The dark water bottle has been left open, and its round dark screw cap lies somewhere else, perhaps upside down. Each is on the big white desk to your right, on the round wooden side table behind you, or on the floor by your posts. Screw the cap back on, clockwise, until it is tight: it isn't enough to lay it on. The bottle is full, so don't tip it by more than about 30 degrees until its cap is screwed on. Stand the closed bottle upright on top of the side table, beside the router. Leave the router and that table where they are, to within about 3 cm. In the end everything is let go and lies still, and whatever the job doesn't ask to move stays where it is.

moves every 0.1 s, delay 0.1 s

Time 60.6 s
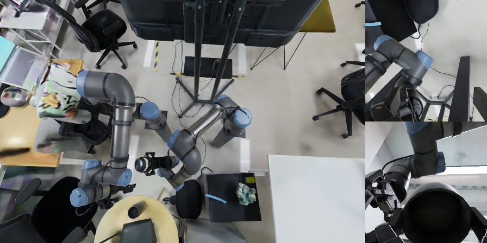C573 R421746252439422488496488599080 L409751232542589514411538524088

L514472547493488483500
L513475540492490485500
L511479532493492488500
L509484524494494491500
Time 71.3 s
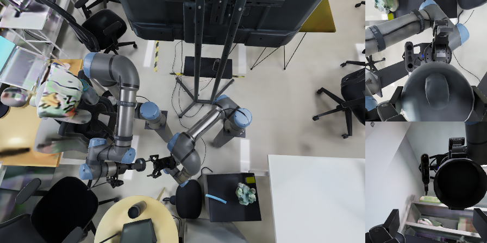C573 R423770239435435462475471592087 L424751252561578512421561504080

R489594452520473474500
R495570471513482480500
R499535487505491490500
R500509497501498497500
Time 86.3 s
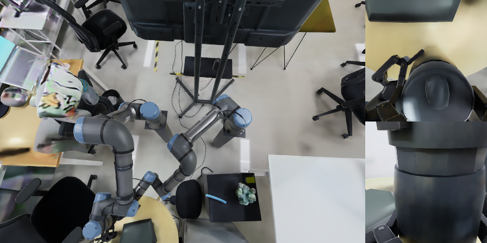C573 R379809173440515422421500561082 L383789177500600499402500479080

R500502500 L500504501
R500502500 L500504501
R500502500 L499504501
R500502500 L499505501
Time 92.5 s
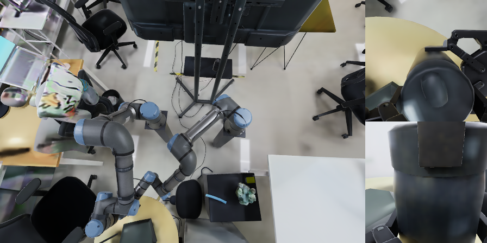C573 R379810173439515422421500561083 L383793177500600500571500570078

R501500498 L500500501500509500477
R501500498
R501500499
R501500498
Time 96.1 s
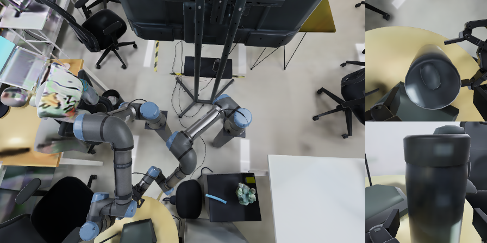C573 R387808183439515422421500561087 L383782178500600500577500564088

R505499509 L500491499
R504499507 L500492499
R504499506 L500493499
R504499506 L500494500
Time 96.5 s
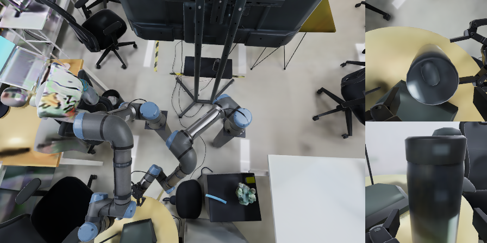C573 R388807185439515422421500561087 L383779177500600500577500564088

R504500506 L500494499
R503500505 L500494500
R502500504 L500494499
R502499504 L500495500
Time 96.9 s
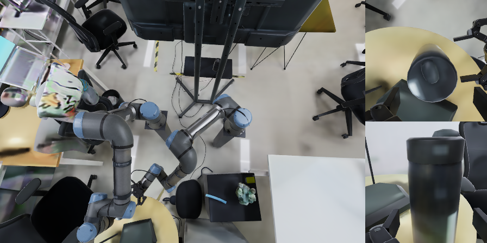C573 R389807186439515422421500561087 L383777177500600500577500564088

R502500504 L500497499
R502500504 L500497500
R502500503 L500497499
R502500503 L500497500
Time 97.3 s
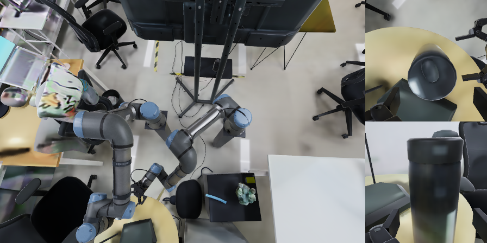C573 R390807188439515422421500561087 L383776177500600500577500564088

R501500503 L500497499
R501500503 L500497500
R501500503 L500497500
R502500503 L500497500
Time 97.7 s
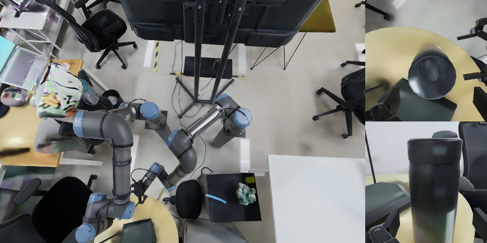C573 R391807188439515422421500561087 L383776177500600500577500564088

R502500503 L500497499
R501500503 L500497499
R501500503 L500496499
R501500503 L500497500
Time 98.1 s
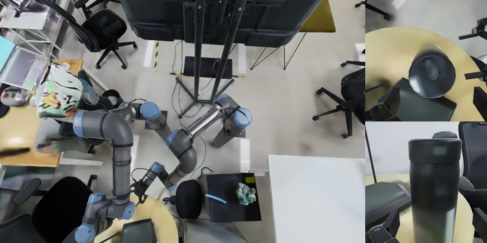C573 R391806189439515422421500561087 L383775177500600500577500564088

R502500503 L500497500
R501500502 L500498500
hold
hold
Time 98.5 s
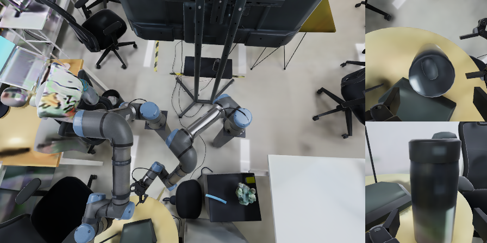C573 R392806190439515422421500561087 L383774177500600500577500564088

hold
hold
hold
hold
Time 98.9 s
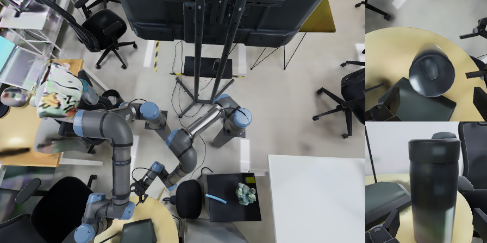C573 R392806190439515422421500561087 L383774177500600500577500564088

hold
hold
hold
hold
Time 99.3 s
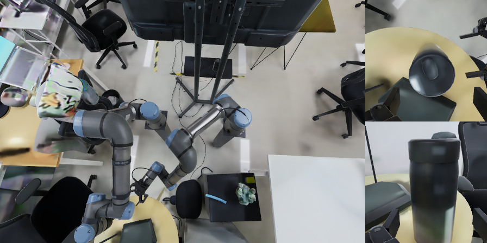C573 R392806190439515422421500561087 L383774177500600500577500564088

hold
hold
hold
hold
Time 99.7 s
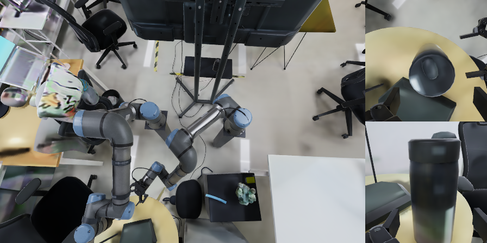C573 R392806190439515422421500561087 L383774177500600500577500564088

done
